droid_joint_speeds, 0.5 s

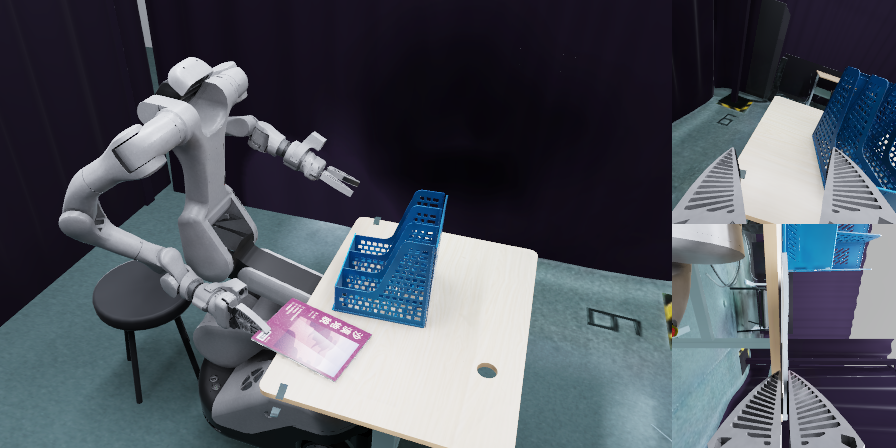R joints -140 -14 -22 -108 -69 -36 -47, 288 -270 9, 96 -29 -4, 4 -1 100, 6. L joints 156 -3 -14 -167 -31 30 4, 355 266 163, 92 1 -40, 13 -95 29, 119. Camera 830 -1240 1102, -27 78 -56, 94 33 0

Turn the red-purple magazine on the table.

[-0.18, -0.51, 0.36, -0.01, 0.29, 0.50, -0.06, 1.00, 0.00, 0.00, 0.00, 0.00, 0.00, 0.00, 0.00, 0.01]
